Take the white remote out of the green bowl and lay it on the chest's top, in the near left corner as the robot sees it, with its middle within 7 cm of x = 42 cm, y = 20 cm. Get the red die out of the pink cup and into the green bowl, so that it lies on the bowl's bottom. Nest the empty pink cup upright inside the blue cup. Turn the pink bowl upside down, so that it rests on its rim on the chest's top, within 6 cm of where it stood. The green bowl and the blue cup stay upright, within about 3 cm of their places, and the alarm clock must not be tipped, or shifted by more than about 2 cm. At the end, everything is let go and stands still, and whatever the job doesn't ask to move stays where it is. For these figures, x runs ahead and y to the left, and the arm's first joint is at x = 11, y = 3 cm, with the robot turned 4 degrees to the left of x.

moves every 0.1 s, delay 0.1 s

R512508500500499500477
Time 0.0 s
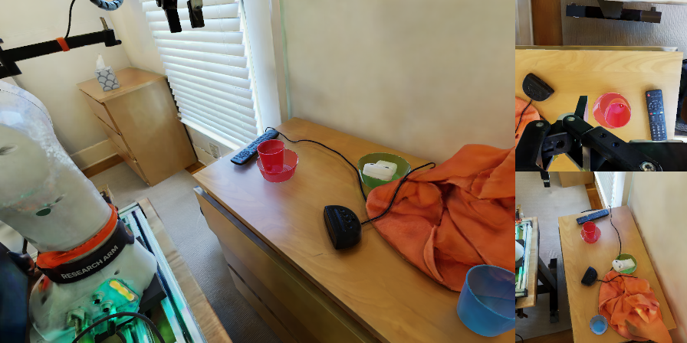C537 R463521381496599484434510575089e383456305

R525517500500498501477
R537524500500497501480
R535522498500497501490
R538523497500497501500
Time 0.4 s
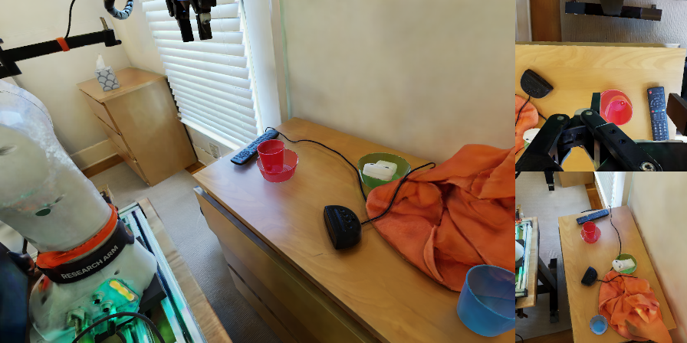C537 R469527381495599485434508574066e386454307

R541523497500496501500
R544524497500496501500
R536519497499496500500
R538520497499496500500
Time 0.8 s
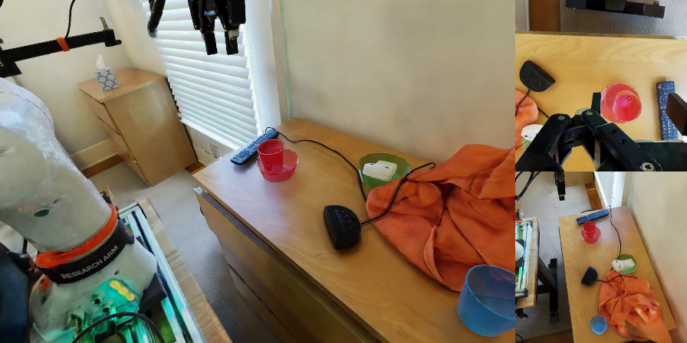C537 R479534381494599486432506573066e393451311

R540521498499496500500
R545522499500496500500
R538517498499496500500
R541517499499496501500
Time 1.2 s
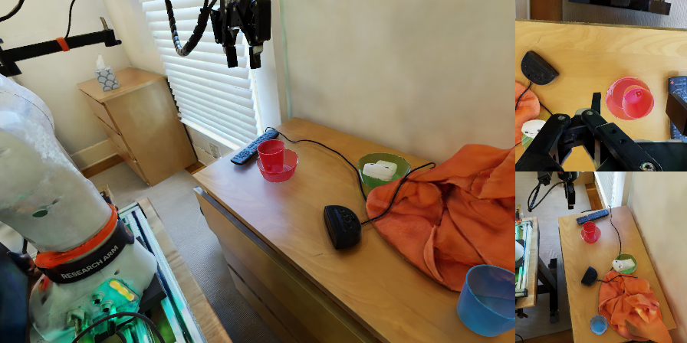C537 R488541380493599486430505571066e400450316

R543518500499496501500
R548521500500495501500
R541517499499496500500
R542518499499496500500
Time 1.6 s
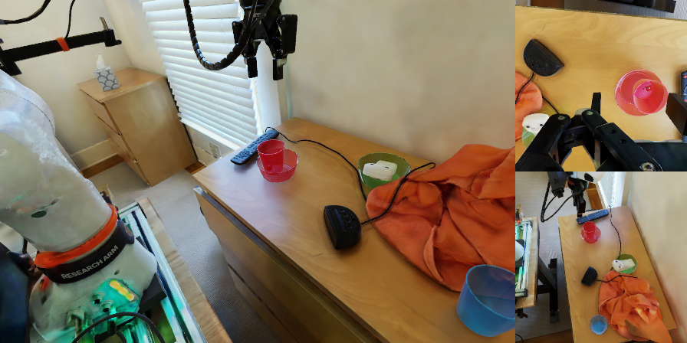C537 R498548380492599486428504569066e408449321

R544519500499496500500
R547521500499495500500
R540517499499496500500
R542518499499496501500
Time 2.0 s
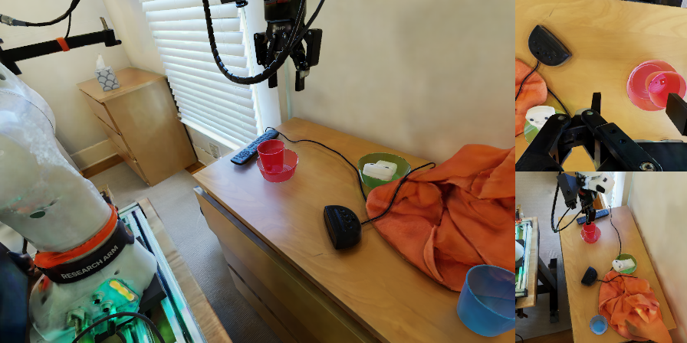C537 R507554380492599486426503567066e417449326

R545519499499496501500
R549522499500495500500
R542518499499496500500
R543520499499496500500
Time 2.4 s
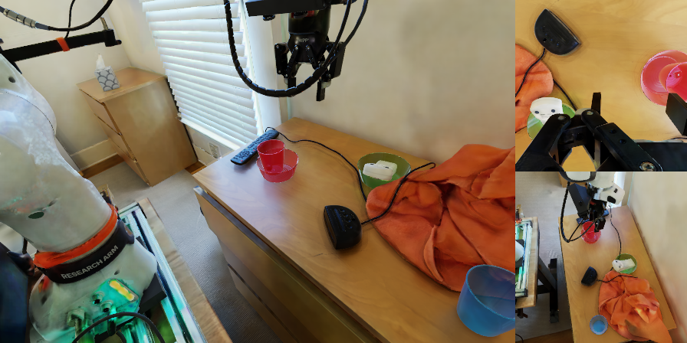C537 R517561380491599487424502565066e426450331

R545520500499496500500
R549522500499495500500
R542518499499496500500
R543520499499496500500
